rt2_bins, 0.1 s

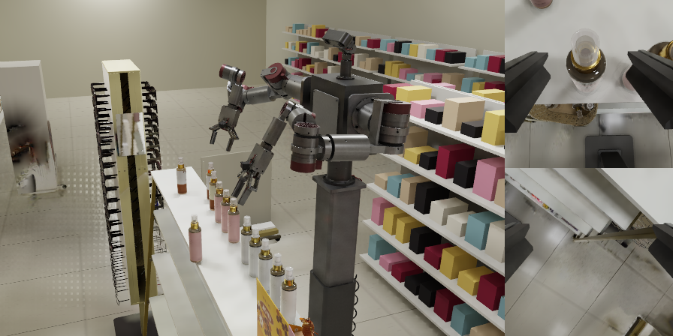R 323 -468 134, 32 1 -95, 60 -78 20, 82. L 449 183 161, 50 0 -86, 0 -100 0, 56. Camera 942 1675 848, -32 -88 -34, -94 34 0

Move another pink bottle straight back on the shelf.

0 128 128 128 128 128 128 1 129 128 124 128 128 128 85
